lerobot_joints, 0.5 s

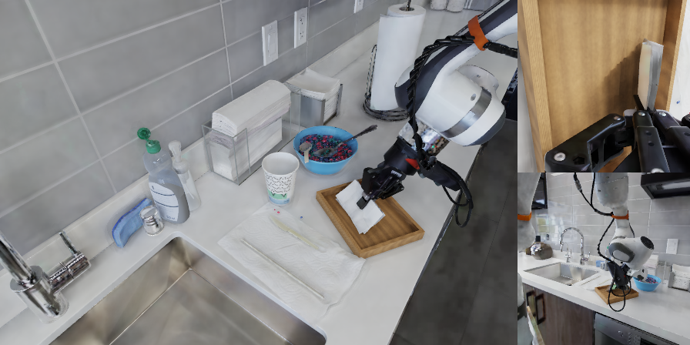R joints -45 26 40 -135 47 151 -39, 517 48 40, 14 58 -81, 18 79 59, 2. Camera 170 508 604, 67 -37 -65, -52 -85 -5
{"j1.pos": -45.2, "j2.pos": 25.5, "j3.pos": 39.9, "j4.pos": -134.7, "j5.pos": 46.7, "j6.pos": 151.0, "j7.pos": -38.8, "grip.pos": 2}

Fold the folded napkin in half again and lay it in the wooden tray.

{"j1.pos": -45.3, "j2.pos": 25.4, "j3.pos": 38.8, "j4.pos": -135.9, "j5.pos": 45.6, "j6.pos": 151.4, "j7.pos": -39.1, "grip.pos": 0}
